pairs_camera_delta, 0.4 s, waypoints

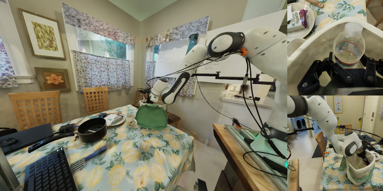R 14 129 820, -42 73 54, 69 -12 71, 72. Camera 477, 4 -96 -26

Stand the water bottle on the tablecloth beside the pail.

position x=+1 y=+0 z=+1 rotation rx=+0.1 ry=+0.6 rz=+0.0
